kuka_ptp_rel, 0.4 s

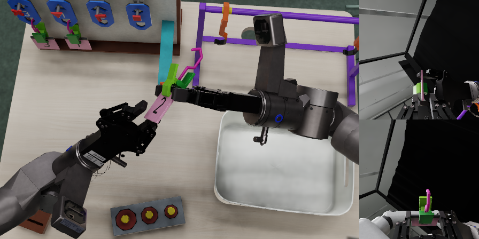R joints 47 42 -83 -87 112 18 65, 335 33 386, -10 89 45, 37 46 -81, 49. L joints -9 45 59 -92 45 -52 62, 310 68 361, 33 -67 67, -37 -74 -56, 21. Camera 124 9 975, 28 2 -96, 7 -100 0

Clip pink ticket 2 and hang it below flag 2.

R: PTP_REL {A1 2.97, A2 1.99, A3 1.79, A4 -4.25, A5 0.51, A6 -1.73, A7 -8.97}
R: GRIP(38.0)
L: PTP_REL {A1 1.73, A2 1.56, A3 -0.59, A4 1.13, A5 2.27, A6 -1.48, A7 3.24}
L: GRIP(21.5)
